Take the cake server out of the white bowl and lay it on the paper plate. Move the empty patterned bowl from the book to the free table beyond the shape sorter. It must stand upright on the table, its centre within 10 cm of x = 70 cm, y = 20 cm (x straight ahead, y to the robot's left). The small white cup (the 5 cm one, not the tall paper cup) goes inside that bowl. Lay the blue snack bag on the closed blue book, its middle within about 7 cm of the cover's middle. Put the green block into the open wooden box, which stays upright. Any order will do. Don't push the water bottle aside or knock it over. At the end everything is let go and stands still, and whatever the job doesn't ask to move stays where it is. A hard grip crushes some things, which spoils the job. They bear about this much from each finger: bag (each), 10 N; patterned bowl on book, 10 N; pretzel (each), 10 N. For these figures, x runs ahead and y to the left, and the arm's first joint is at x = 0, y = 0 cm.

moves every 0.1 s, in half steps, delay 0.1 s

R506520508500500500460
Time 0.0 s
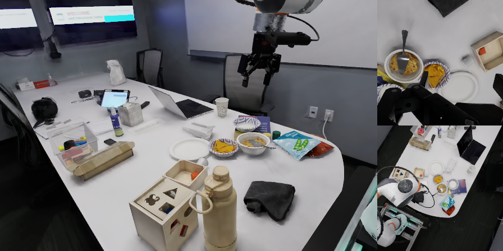C524 R550553425485599504410488459087e612445324

R514538516499500498460
R520560526497502497460
R528576533494502496470
R531582541490504493480
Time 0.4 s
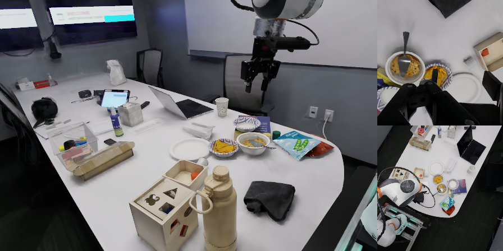C524 R552559427487599502409489460054e610445328

R530584543490506492491
R528580549488506492500
R526576554487506491500
R525576557487506491500
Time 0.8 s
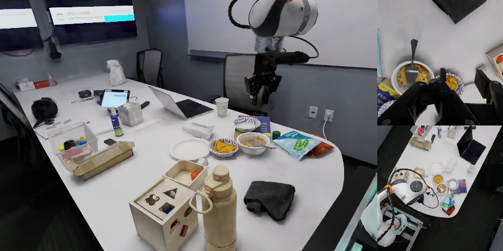C524 R557570430491600497407491464045e604445337

R526576558487506491500
R526578558485506491500
R526578558485506491500
R525580557485506491500
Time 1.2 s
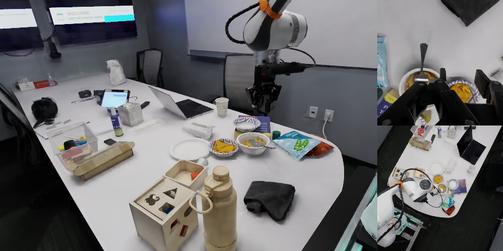C524 R562583437497599490405494468045e596449351

R526580554485506491500
R526578552485506491500
R527578551483506492500
R527576549483506492500
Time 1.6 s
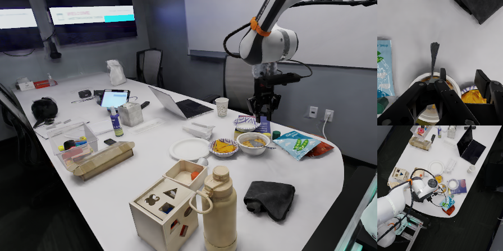C524 R566595442502599484404497472045e589455363

R527576549483506492500
R517554538487504495500
R515550533489504496500
R510544528490502498500
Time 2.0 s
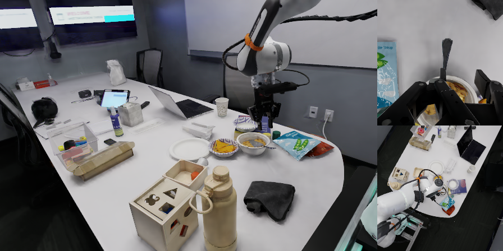C524 R569604447505598479403500475045e585461373

R511540526491502500500
R509530520494502501500
R507528515494502501500
R505524511
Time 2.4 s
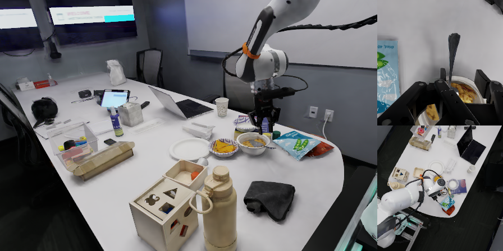C524 R571611449507597476403502476045e582466378

R503522507
R503520507
R501518508
R502518510
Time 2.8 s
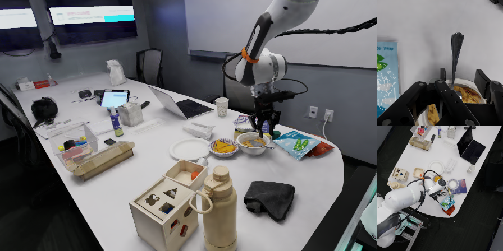C524 R572614449508596475403502477045e581468380

R500518511
R500516511
R499510512
R497506512
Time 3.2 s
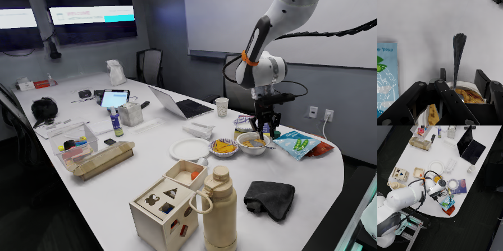C524 R573616449508596474403502477045e581469381

R497502512
R497500512
R496500511
R497502508
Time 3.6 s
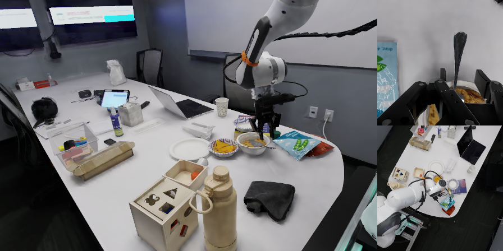C524 R572617449508596475403502477045e581470382

R496502506
R496502502
hold
hold
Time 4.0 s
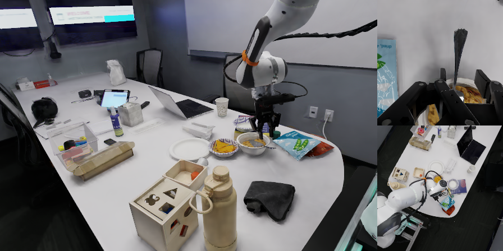C524 R572617450506597475403500477045e581470382

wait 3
R502508495
R503518488
R505540482
R506558475
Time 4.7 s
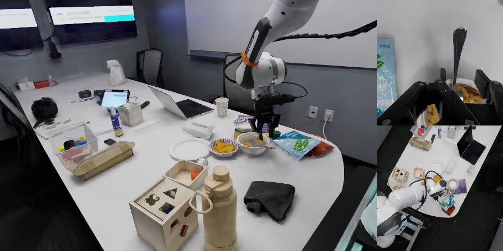C524 R572618450506597475403500477045e581471383

R508558474
R507552477
R506532484
R504516489
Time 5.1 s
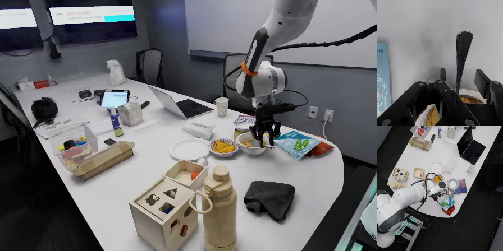C524 R572626448506596475403500477045e580474386

R503504492
R502498495
R501496493
R501496493
R501496493
R501496493
R501496493
R500496496
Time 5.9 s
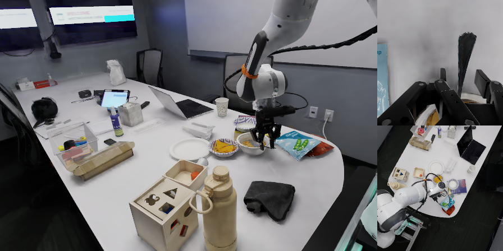C524 R573628447506596475403500477045e579475387

R500494496500500500460
R499494498500500500460
R499494498500500500460
R500496500500500500468
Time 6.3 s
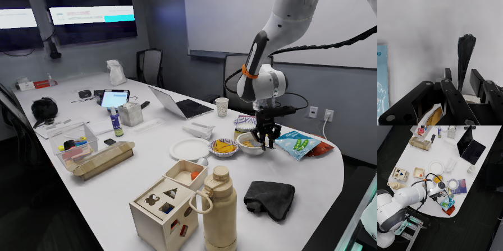C524 R573628446506597475403500477027e579475386

R502498499500500500478
R502500499500500500488
R502500499500500500490
R500500500500500500490
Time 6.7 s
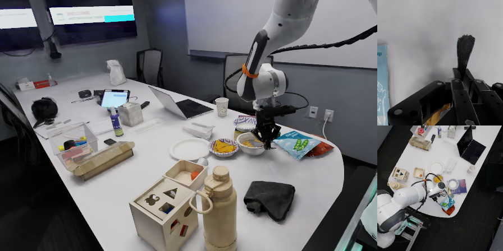C524 R573627446506597475403500477010e580474386

R500500500500500500490
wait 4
R500474500
R500446500
R483410497
R466382489
R446392483
R433416478
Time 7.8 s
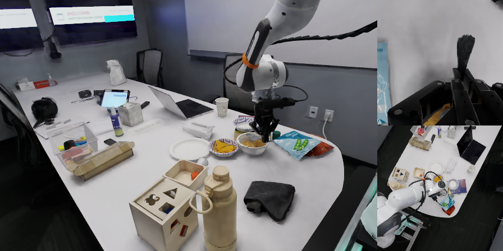C524 R569617447503597475403497476010e581469381

R423448475499500492490
R421474476498502490490
R420488483498502490490
R418494493498502490490
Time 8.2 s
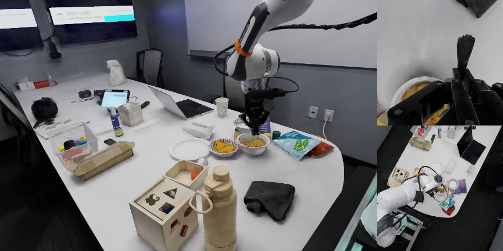C524 R557608444502597476403496475010e580464375

R417496505498504490490
R414500514500506491490
R413508522502510490490
R410516523504514489490
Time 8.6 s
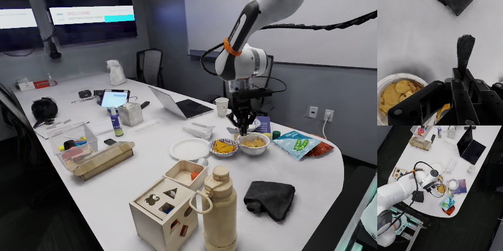C524 R544606443502597476403496476010e577465374

R409522526507520490490
R405524527509526491490
R403526533512528492490
R402528535513530494490
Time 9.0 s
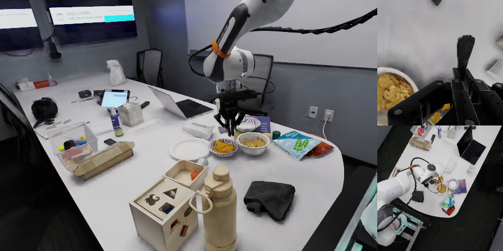C524 R531606444502598480401499483010e572468374

R401532538513532494490
R402534540515532493490
R402538544515532493490
R402540546515532493490
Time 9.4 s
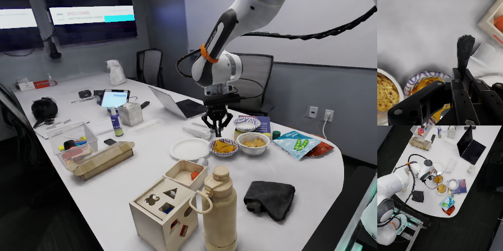C524 R516608448500599487400500498010e566472375

R405542552515532493490
R406542555517532494490
R407546557517530494490
R409548556517530494490
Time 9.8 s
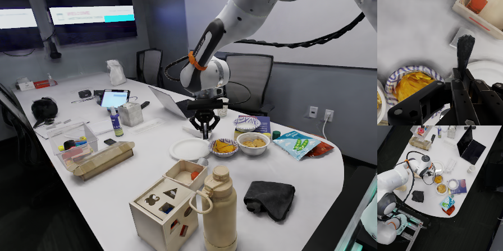C524 R505611452499600492401500511010e560478376

R410552558516530493490
R413554559516530493490
R434546547515522493490
R440548542511516495490
